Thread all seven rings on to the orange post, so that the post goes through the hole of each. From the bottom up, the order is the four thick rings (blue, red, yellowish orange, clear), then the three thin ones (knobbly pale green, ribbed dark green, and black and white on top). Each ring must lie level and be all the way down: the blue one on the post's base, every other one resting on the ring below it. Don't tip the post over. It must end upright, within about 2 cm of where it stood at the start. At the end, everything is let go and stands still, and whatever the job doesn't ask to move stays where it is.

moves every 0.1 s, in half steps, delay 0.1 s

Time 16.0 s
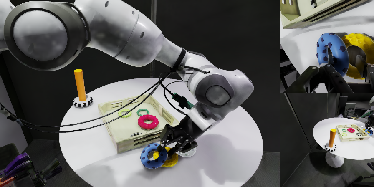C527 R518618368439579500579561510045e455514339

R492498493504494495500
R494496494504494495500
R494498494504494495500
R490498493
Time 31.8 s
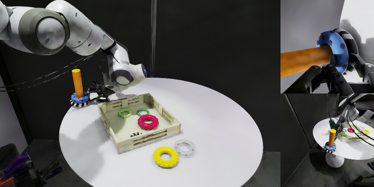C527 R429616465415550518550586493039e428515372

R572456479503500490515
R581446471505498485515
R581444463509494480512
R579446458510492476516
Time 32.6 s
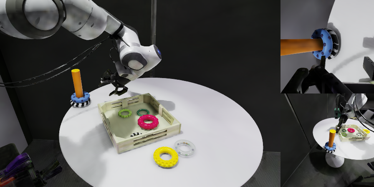C527 R453603461427564524566575500068e430505367

R548484444509494480514
R560482437510494476510
R543484446507496483500
R541484438508496482506
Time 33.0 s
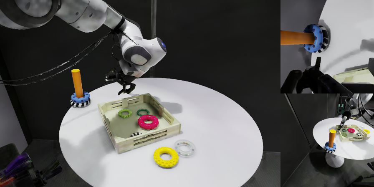C527 R462600456434570527574567505082e429499364

R543488432509496480506
R550492422510494476500
R532492435507494483500
R532498428507496483500
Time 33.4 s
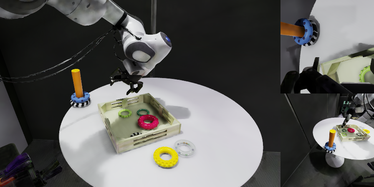C527 R472598449442576530581558509088e429492361

R535506425509496480500
R542512415510494476500
R525508430506494483500
R525512430507494483500
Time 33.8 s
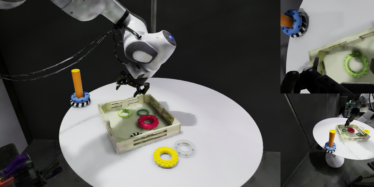C527 R480599441451580534587548512088e428487357

R531518430509494480500
R540526422510494476500
R525520437507496483500
R525522437509496484500
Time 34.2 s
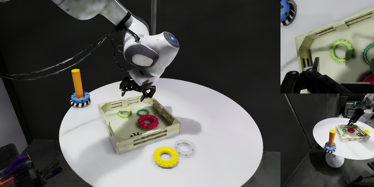C527 R488601433460584537591537515088e428484354

R528524440512496481500
R536532434516496478500
R521524448513498485500
R522528446513498485500
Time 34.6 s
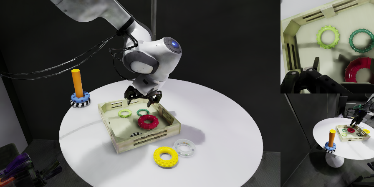C527 R496606424469586540595526518088e429482352

R528530446514498483500
R532534445515496480500
R521528454511496485500
R515528461511496487500
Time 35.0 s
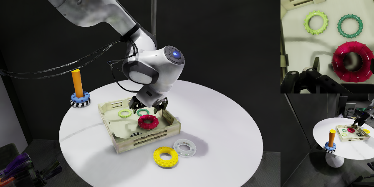C527 R503610416477587545597515520088e430482350

R511526472510498489500
R509526478510498489500
R506526481509498490500
R504524482508498494500
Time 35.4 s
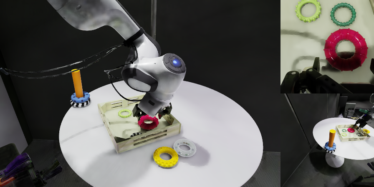C527 R507613411484586547598507521088e432482348

R502522486508498496500
R501522490508498496500
R501522492506498496500
R501522492506498496500
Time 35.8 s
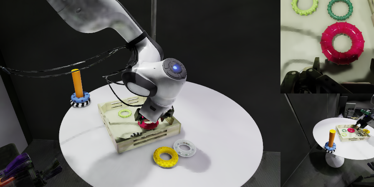C527 R509615408486586549598503522088e433482347

R500522494506498496500
R497518497
R492516498
R491514501
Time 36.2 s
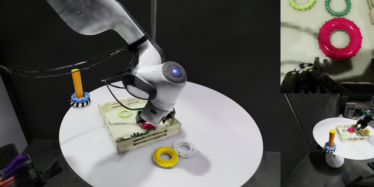C527 R511616407489586550597500522088e434483347

R489512503
R488512505
R489512503
R491512501
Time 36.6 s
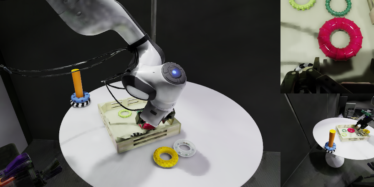C527 R510617407489585551597500522088e434483346

R496508501
hold
hold
hold
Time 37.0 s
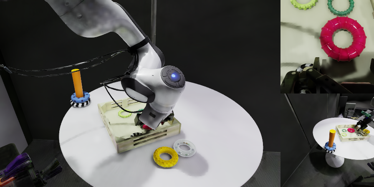C527 R509618407488585552597500523088e435483346

hold
R497500503500512500500
R494500504500522500500
R488502505499532502500
R480500504499536504500
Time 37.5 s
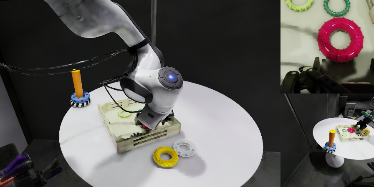C527 R510619408492584553599499517088e435483346

R480508510497526503500
R481512515497516503500
R487508515497510503500
R491514514497508503500
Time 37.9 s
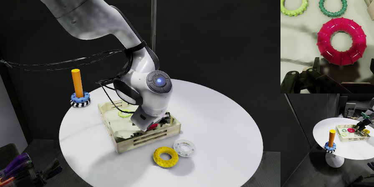C527 R508621409497584554600499506088e434483347

R496518513497506503500
R498520514497506503500
R500522515497504503500
R503518516
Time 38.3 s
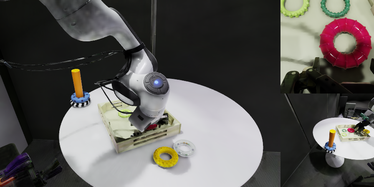C527 R507623410497584554600500505088e434484348

R508514521
R509510524
R509508524
R509508524
